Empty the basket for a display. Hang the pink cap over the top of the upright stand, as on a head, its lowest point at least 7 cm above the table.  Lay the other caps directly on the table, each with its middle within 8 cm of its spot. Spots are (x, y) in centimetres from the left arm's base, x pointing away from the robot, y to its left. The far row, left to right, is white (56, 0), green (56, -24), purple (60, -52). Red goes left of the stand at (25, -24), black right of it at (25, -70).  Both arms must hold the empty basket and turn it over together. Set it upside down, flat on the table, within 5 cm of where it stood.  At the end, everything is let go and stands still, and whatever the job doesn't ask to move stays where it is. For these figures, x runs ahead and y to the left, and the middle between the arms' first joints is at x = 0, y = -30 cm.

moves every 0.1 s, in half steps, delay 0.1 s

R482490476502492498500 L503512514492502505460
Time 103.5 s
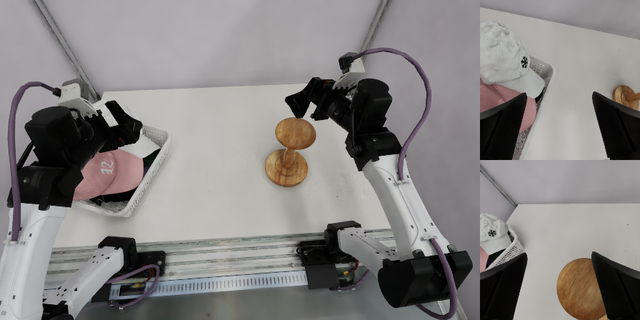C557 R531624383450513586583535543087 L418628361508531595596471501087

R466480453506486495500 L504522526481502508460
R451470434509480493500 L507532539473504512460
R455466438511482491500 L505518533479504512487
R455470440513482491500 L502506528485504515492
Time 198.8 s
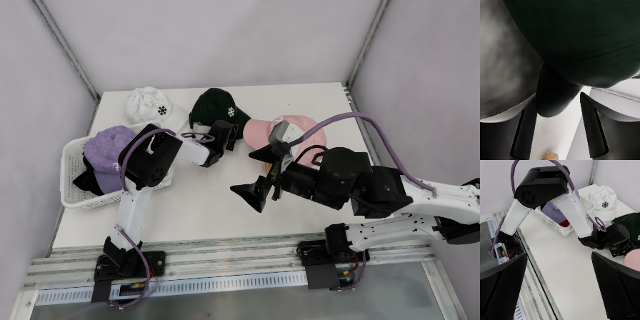C557 R491619322410510543543499590087 L485704419510547588519413545052

L490476499504496502500
L492476501504496500500
L492476501506496501500
L492476503506496501500
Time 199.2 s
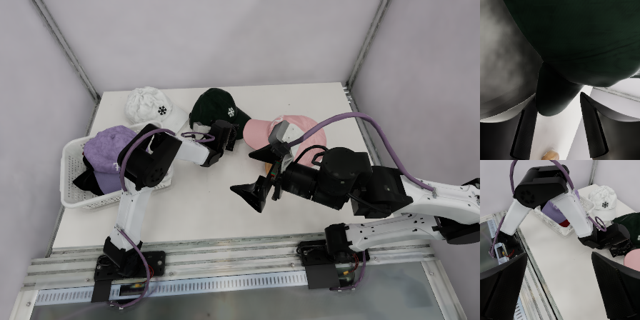C557 R491619322410510543543499590087 L485704419510548587519413545052

L492476503506494501500
L492476503506496501500
L492476503506496501500
L492476503506496501500
L492476503506496501500
L492476503506496501500
L492476503506496501500
L492478503506496501500
L492486501504496500500
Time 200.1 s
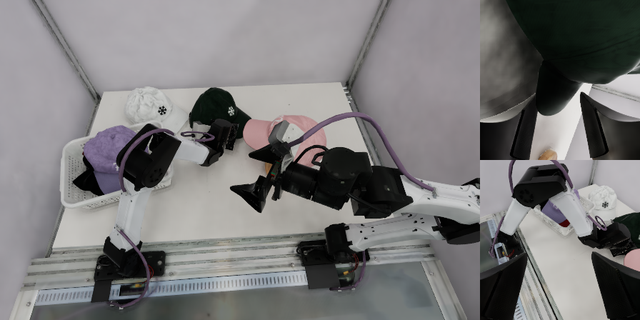C557 R491619322410510543543499590087 L485702419510547588519412545052

L492498501
L492508499
L494512497
L494512497
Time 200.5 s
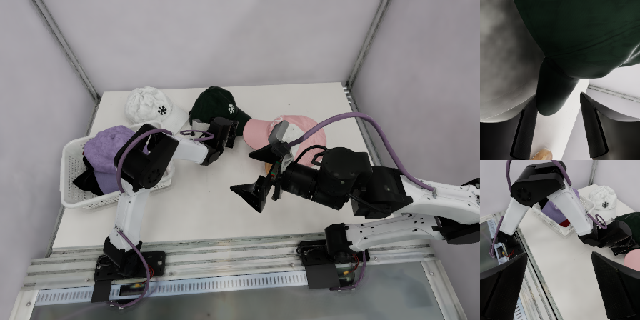C557 R491619322410510543543499590087 L485700419510545589518412543052

L492510473492498503500
L490508451486498505500
L490476433482498504500
L492444429480498502500
L474416450481502508500
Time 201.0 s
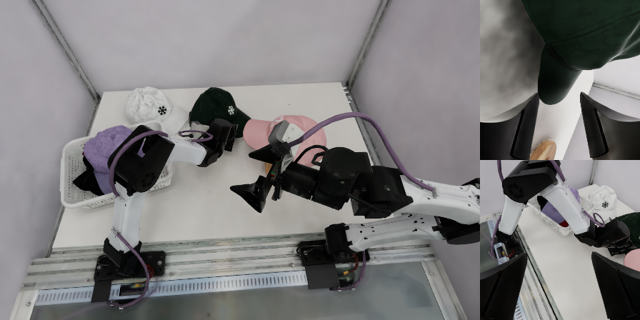C557 R491619322410510543543499590087 L485697413510550586520414547052

L452406470483506517500
L425436490477514530500
L411458508475524540500
L397472511472532546500
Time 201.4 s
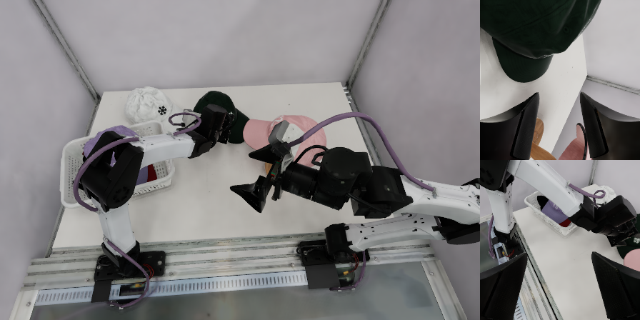C557 R491619322410510543543499590087 L480678409510553584525417549052

L394478499470540548500
L395470479470548546500
L396454467472554542500
L396442453477556538500
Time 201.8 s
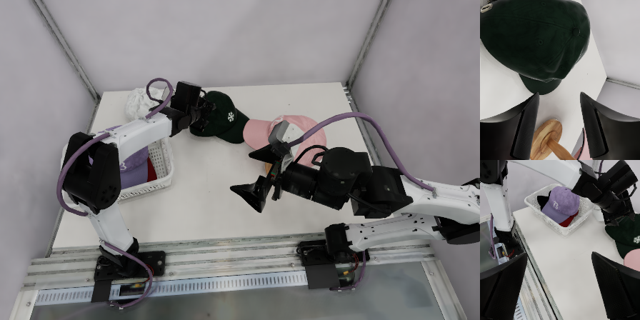C557 R491619322410510543543499590087 L462670411508563577547429552052

L394438443477558534500
L409452436480554528500
L423464435482550525500
L437476436482546521500
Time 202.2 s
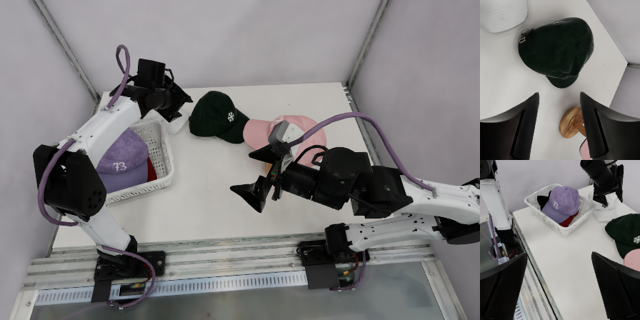C557 R491619322410510543543499590087 L444657406512569572567441545052

L460490452485538515500
L458486456487536513500
L452484456491536513500
L440476451491538515500
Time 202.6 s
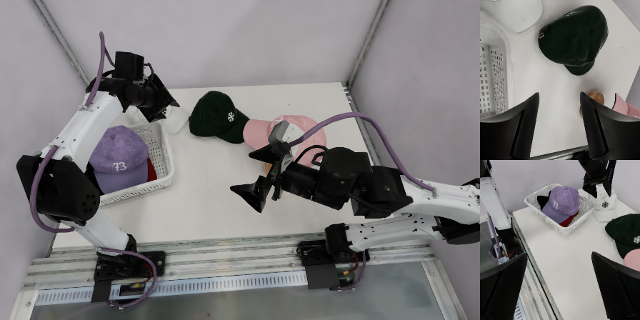C557 R491619322410510543543499590087 L435654399516574565579450537052

L453476462495530512500
L451476460495532512500
L450486456495536514500
L436488450493538515500
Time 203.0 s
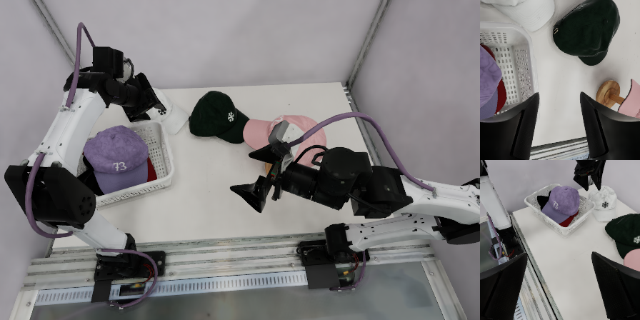C557 R491619322410510543543499590087 L425650393518577562586458527052

L428492450494538518500
L428494448494542518500
L436500450494542518500
L436508454494542518500
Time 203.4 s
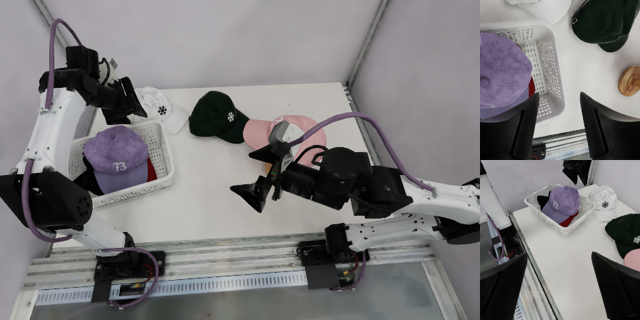C557 R491619322410510543543499590087 L413648386517580557593468516052

L433514458494542520500
L439516461494540518500
L435522464494540518500
L435528466492542517500
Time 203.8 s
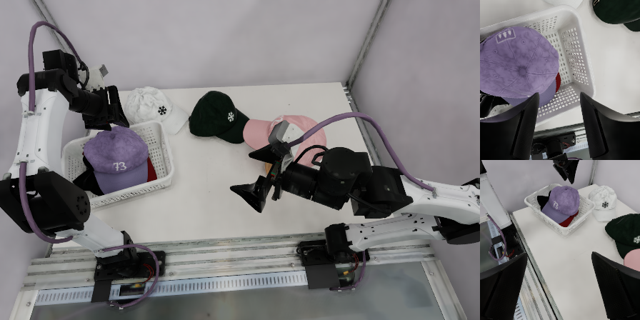C557 R491619322410510543543499590087 L401650379516584553598480503052

L436530468493540515500
L436538468491540515500
L436546468489542513500
L438554469487540511500
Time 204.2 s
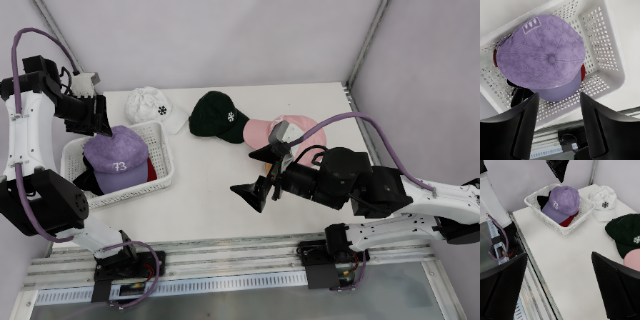C557 R491619322410510543543499590087 L389652374512586549599492488052

L437562464483542509500
L439570461479542506500
L443572463480542504500
L443574457480542502500
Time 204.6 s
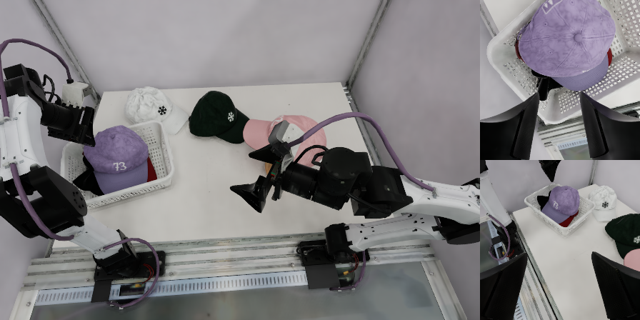C557 R491619322410510543543499590087 L377655368509589545596503473052

L448572455480542500500
L453568458480540498500
L470560469482534494500
L480558474485530491500
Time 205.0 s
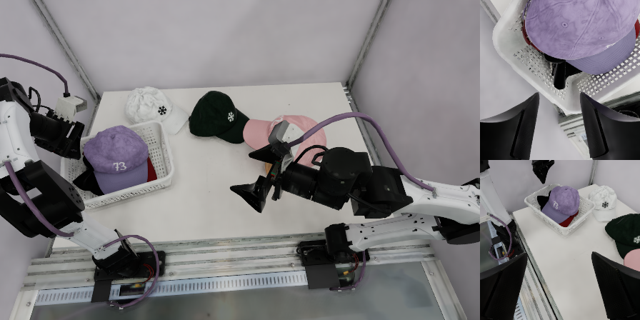C557 R491619322410510543543499590087 L366661361509592538589509456052

L486554473485526489500
L486552473485522489500
L490550475485520487500
L494550477485516485500
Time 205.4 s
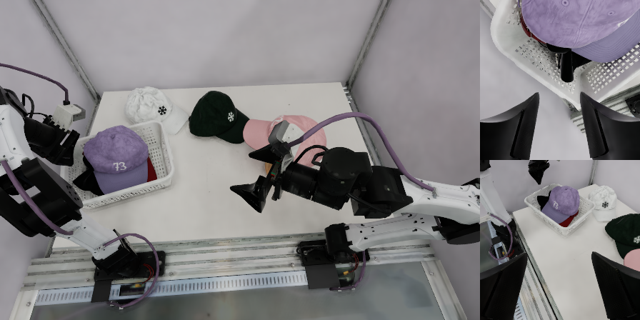C557 R491619322410510543543499590087 L363663358510593535585511448052

L498548478487514485500
L498548480487512483500
L500548480487510483500
L500544482487510483500
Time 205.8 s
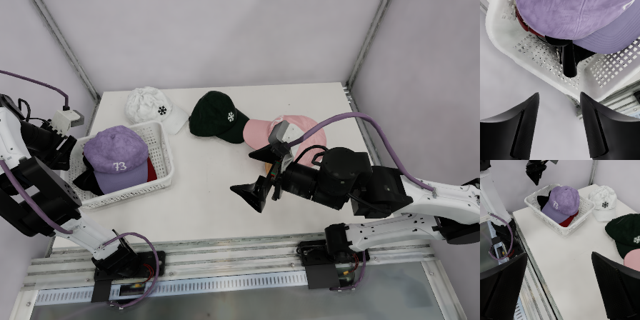C557 R491619322410510543543499590087 L360664356511594533580512442052

L503544484487508483500
L509542487488506481500
L511540489488502481500
L513540491488500481500
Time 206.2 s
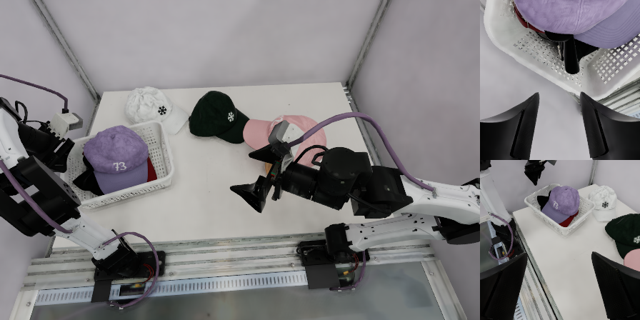C557 R491619322410510543543499590087 L359665355511594533578512439052

L513540491488500481500
L513540491488500481500
L513540491488500481500
L513540491488498481500
L513540491488498481500
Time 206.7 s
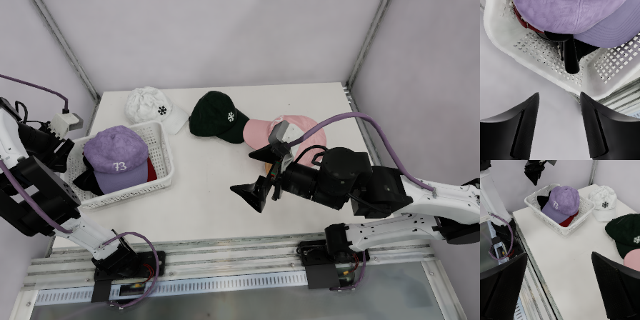C557 R491619322410510543543499590087 L359665355511594532578512438052

L513536491490498481500
L511526493493498485500
L511522493493498485500
L510520495495498486500
